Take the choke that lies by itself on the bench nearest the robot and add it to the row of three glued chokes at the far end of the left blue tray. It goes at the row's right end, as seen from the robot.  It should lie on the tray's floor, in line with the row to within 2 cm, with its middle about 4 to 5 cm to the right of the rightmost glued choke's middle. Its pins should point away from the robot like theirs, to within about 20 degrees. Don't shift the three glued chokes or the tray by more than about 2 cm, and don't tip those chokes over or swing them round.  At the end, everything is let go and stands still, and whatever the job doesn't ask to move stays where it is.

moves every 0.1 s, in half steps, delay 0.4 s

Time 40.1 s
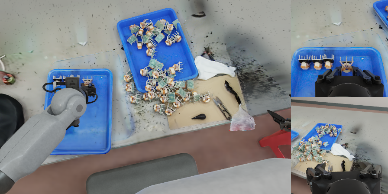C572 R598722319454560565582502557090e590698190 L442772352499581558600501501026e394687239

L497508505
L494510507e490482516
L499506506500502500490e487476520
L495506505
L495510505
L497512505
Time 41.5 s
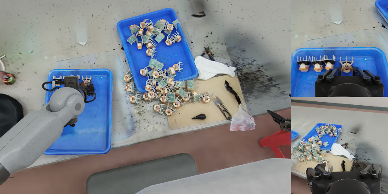C572 R598722319454560565582502557090e590698190 L441776354500581558600500500026e392681245

hold
L500500500500500500519
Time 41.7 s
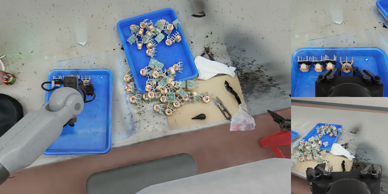C572 R598722319454560565582502557090e590698190 L440776354500581558600500500026e392681245

L500500500500500500519
L500500500500500500515
hold
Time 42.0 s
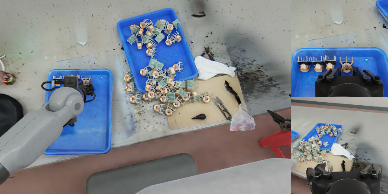C572 R598722319454560565582502557090e590698190 L440775354500581558600500500026e392681245

L500486492e487480505
L502472484e477472501
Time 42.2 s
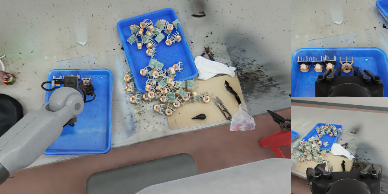C572 R598722319454560565582502557090e590698190 L440775354500581558600500500034e392681245

L500438473
L505414460
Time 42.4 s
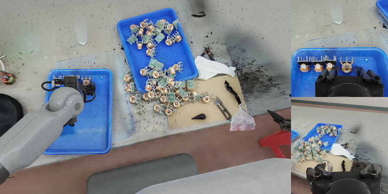C572 R598722319454560565582502557090e590698190 L440775354500581558600500500043e392681245

L508400457502502498540
L511396461502502498540
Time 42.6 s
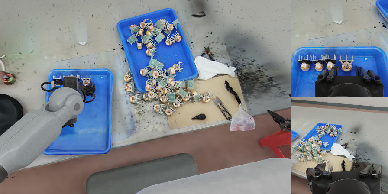C572 R598722319454560565582502557090e590698190 L440774353500582558600500500043e391679245

L510422472500502498535
L509444486502502498516
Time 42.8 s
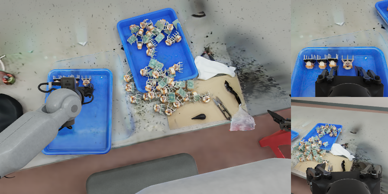C572 R598722319454560565582502557090e590698190 L439766348499582557600501500043e386675242

L504474493502500500507e489478502
L500490498e492482507
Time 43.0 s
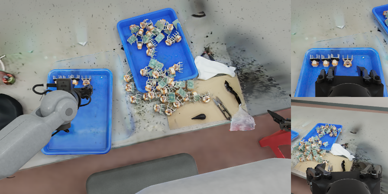C572 R598722319454560565582502557090e590698190 L439759345499582558600501500064e383672239

hold
hold
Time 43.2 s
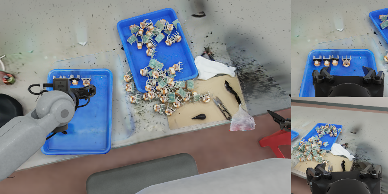C572 R598722319454560565582502557090e590698190 L440751342500582558600500500085e381670237

hold
hold
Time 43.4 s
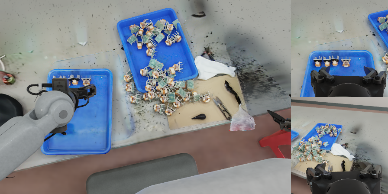C572 R598722319454560565582502557090e590698190 L441749342500581558600500500089e380668237

hold
hold
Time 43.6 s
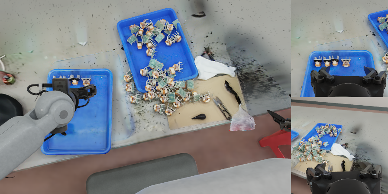C572 R598722319454560565582502557090e590698190 L440749342500581558600500499089e380667238

hold
hold
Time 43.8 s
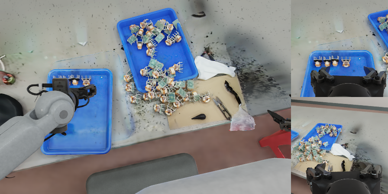C572 R598722319454560565582502557090e590698190 L440749342500581558600500500089e379667238

hold
hold
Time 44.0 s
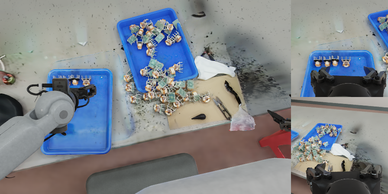C572 R598722319454560565582502557090e590698190 L440749342500581558600500500089e379667237

hold
hold
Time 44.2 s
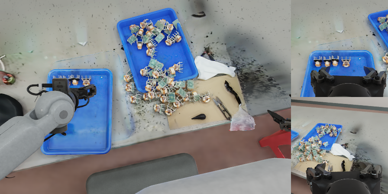C572 R598722319454560565582502557090e590698190 L440749342500581558600500500089e379667237

hold
hold
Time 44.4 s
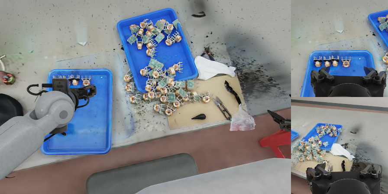C572 R598722319454560565582502557090e590698190 L440749342500581558600500500089e379667237

done
